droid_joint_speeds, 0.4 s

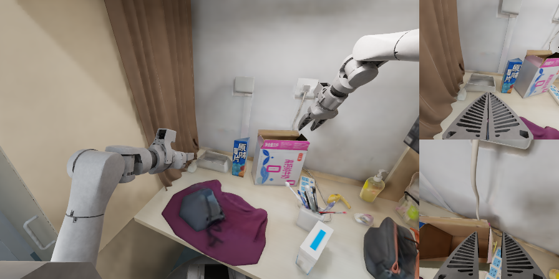R joints 31 -42 -130 -47 118 -54 0, 505 -437 321, 55 -3 -83, -4 -100 1, 51. L joints 79 10 -1 -137 -17 79 -13, 359 101 260, 79 -41 -46, -40 -91 12, 0. Base. Camera -239 24 647, 89 0 -46, 0 -100 0

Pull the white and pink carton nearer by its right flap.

[-0.06, 0.01, 0.01, 0.08, 0.00, 0.07, 0.02, 0.58, 0.00, 0.00, 0.00, 0.00, 0.00, 0.00, 0.00, 1.00, 0.000, 0.000, 0.000]
